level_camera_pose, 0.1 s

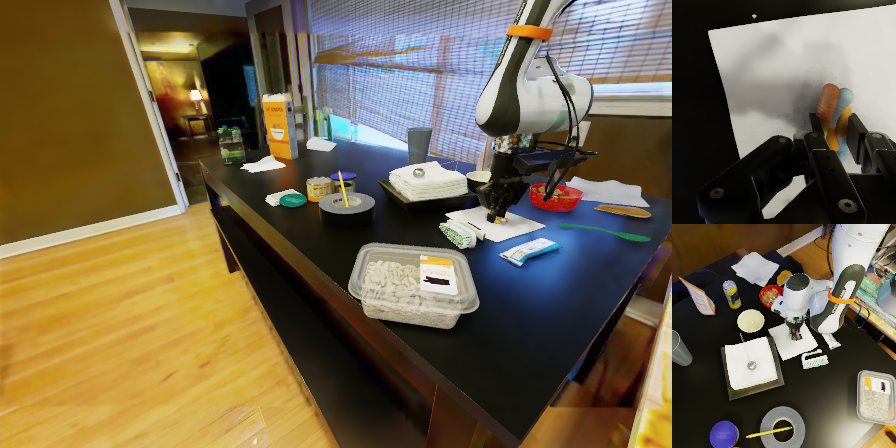R 397 315 630, 0 100 1, -97 0 -25, 22. Camera 330, -2 45 89, 100 5 0
R599579408500600501403500475022

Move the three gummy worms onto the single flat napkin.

R599579408500600501403500475004
